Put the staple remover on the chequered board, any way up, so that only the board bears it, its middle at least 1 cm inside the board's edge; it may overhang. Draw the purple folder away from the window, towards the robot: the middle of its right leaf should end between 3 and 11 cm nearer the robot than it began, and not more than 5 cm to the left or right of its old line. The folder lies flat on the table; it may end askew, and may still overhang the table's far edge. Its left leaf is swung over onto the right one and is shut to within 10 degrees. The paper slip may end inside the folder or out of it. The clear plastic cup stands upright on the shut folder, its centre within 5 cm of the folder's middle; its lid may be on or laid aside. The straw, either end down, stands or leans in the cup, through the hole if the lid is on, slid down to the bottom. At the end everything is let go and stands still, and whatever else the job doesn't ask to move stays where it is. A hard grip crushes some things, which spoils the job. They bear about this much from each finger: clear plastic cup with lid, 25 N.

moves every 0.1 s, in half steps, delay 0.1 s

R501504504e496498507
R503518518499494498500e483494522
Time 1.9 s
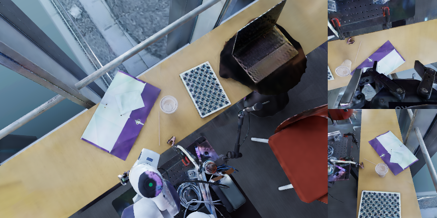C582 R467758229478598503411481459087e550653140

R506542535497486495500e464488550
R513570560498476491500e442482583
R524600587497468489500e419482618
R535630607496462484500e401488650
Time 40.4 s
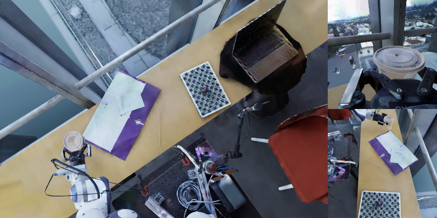C582 R374826262475509596597504525087e459727170

R410528467502472492500
R425540473502478492500
R449548483502484492500
R464552489502488492500
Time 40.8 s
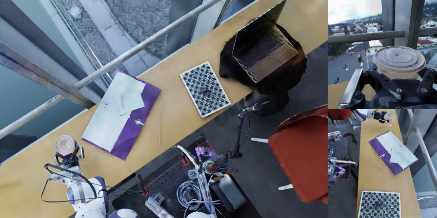C582 R366829258467509594594503533087e459732170

R473546494502490492500
R478538498502492492500
R479530500502492492500
R481526501502494494500
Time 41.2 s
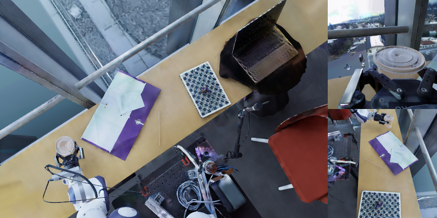C582 R365834258466509594594503534087e459736170

R484530499498494493500
R484534497493494489500
R487542494485494487500
R490544491481494486500
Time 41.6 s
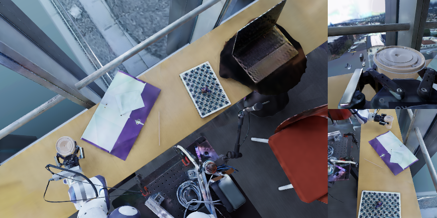C582 R364838257465512593594503535087e459738170

R500532471485496487500
R511520449489496488500
R519508429495496490500
R527500416497498491500
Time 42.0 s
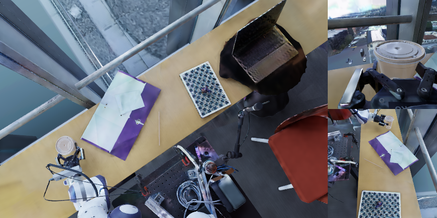C582 R364842252464518592593503536087e459736169

R534480416498498493500
R539462420
R539440432
R540424443
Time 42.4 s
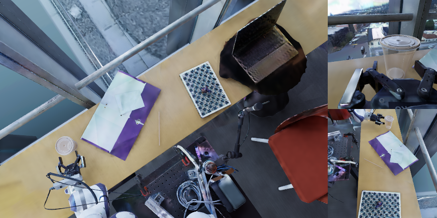C582 R366838242463519591593501537087e458729165

R536436463
R532454476
R529474486
R526488491
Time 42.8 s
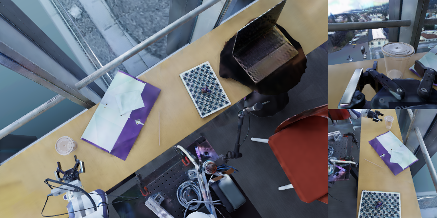C582 R368832239464519591593501537087e458722162

R521494492
R513494491
R506494493
R499494496
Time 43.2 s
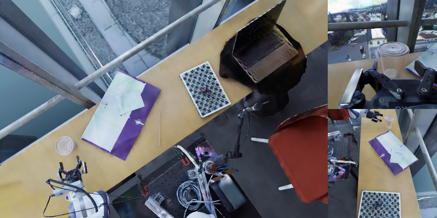C582 R371832238465520591593500536087e459720162

R496496499
R496498501
R497500503
R497502503
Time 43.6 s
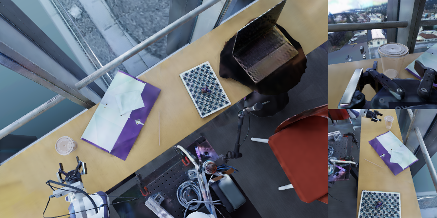C582 R371831238465519592593501536087e459719161

R498502501
R498502501
R498502501
R498502501
R498502501
R498502501
R520488508496514505500
R543474515492530512500
R565460520489542517500
R574452518485548521500
R580448518485550523500
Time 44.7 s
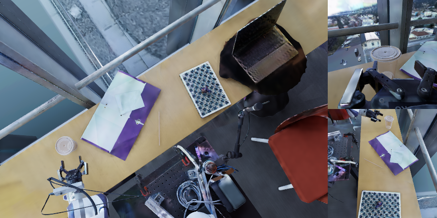C582 R377827240479520596598508520087e459716162

R585446517485550523500
R587452518485550523500
R587456518485550523500
R584464519485550523500
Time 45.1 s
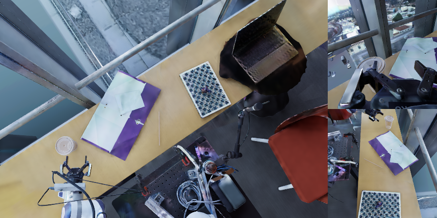C582 R388819244501524597598520494087e461710165

R582468520485550523500
R579474522487552523500
R575480522487552523500
R570486523487552523500
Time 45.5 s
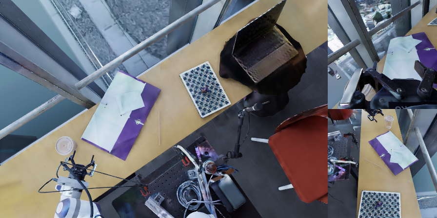C582 R400815248523531592590529467087e463705169

R563492525489552524500
R558496528489552524500
R556500529491552524500
R553502531491552524500
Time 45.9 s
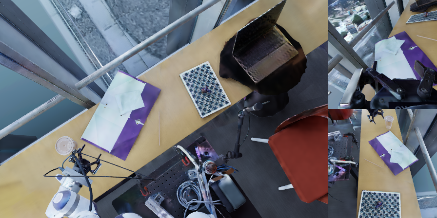C582 R411813252543538582575536444087e465703174

R552502530491552524500
R552504528491554524500
R551504526493554523500
R551506526493554523500
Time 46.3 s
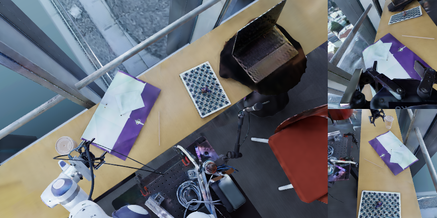C582 R421813257558546567553540425087e467703180

R549506523493554523500
R549510523493554523500
R549510523493554523500
R549510523495554524500
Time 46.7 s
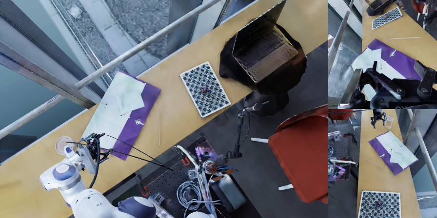C582 R431814261569554548527542413087e470703187

R549510523496554522500
R549512523496554522500
R548512523496554522500
R548514523496554522500
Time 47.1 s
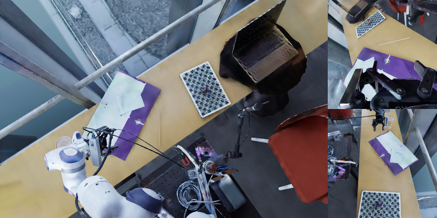C582 R442815265574562527499541409087e474703194

R548514523496554522500
R548516523496554522500
R548516523496554522500
R547518525496556522500
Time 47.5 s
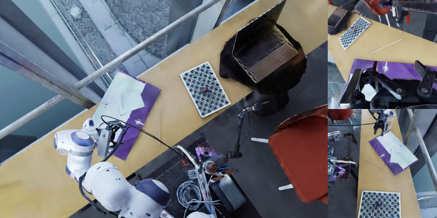C582 R451818268573569505471538412087e479703202

R547518525496556522500
R546520526496556522500
R546524528496554522500
R545528530498554522500
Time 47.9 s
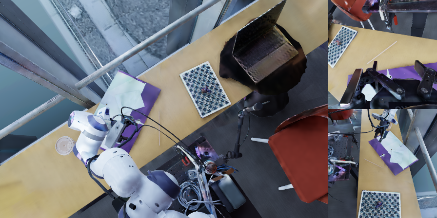C582 R462820271565574483444531423087e486703209

R543532532498554522500
R542538535499554523500
R540542539499554523500
R540550541499554523500
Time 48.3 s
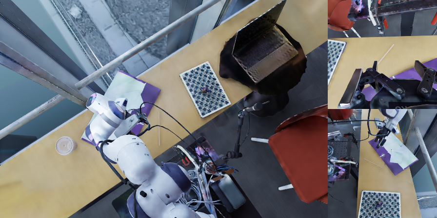C582 R472823274551578464423523441087e494704216

R542554542499554523500
R541560544501554523500
R541560546501554523500
R537558544502550521500
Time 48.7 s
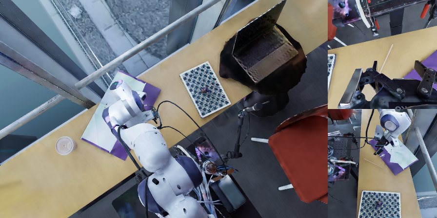C582 R481829277532580450408514463087e502706223

R531552543502546520500
R521546540504538516500
R505536533505526512500
R498532533505522510500
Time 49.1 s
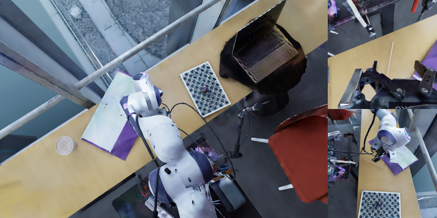C582 R488834280516581443402507482087e510708227

R497528532506520508500
R498528533506518508500
R502528534506518508500
R504528535506518508500
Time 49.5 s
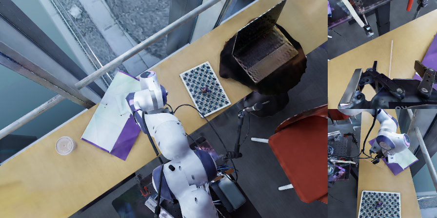C582 R489836280510580441401504489087e513710229

R504528535506518508500
R504528537506516508500
R500526534507514506500
R497522532507510504500
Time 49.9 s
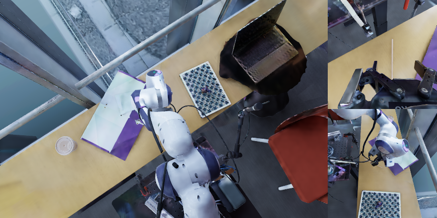C582 R492838281504580440400502496087e515711230

R491520531507508504500
R489518528508506502500
R489516528508504502500
R492516527508504502500
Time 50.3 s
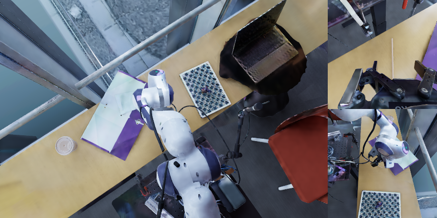C582 R491838282503580440400502497087e516712230

R493514523508504502500
R497512516
R500506508
R501502504
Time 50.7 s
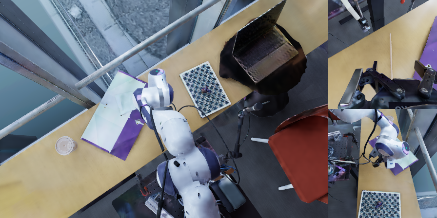C582 R491840285501582443400501499087e516713231

hold
hold
hold
hold
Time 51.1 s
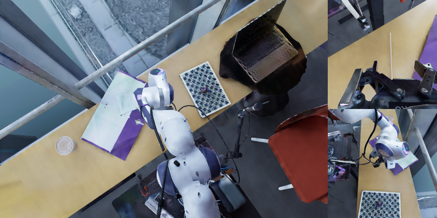C582 R491840285501582443400501499087e516714231

hold
R502522499498500499460
R502544499498500499460
R502562499498500499460
R502568501500500500460
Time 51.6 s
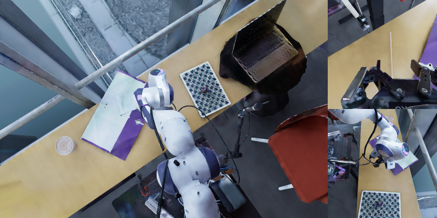C582 R491845284501582442400501499058e516717232

R501556502500500500460
R500544506499500502466
R500534508501500502476
R500528508501500502486
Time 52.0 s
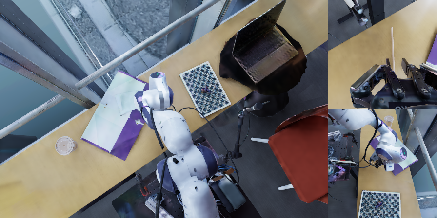C582 R491852284501582442400501500023e516722232

R500518506
R498516506
R498516506
R497516503
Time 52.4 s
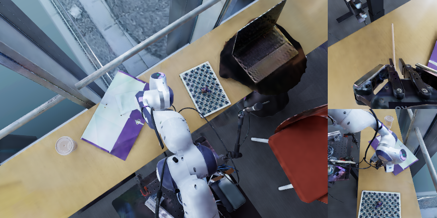C582 R491855285501582443400501500019e516724233

R498516501
R499516502
R499514504
R499514504
